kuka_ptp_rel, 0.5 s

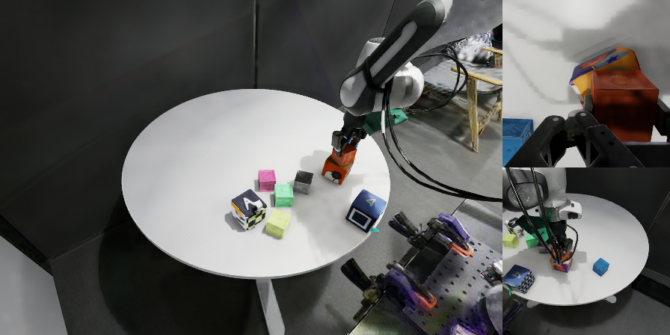R joints -8 30 -8 -126 9 156 -12, 525 -158 120, 0 0 -100, 18 98 0, 56. Camera 218 488 676, 55 -45 -70, -62 -78 1

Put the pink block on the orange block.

PTP_REL {A1 2.51, A2 -5.68, A3 -1.52, A4 -0.93, A5 -1.73, A6 -4.59, A7 3.89}
GRIP(88.1)
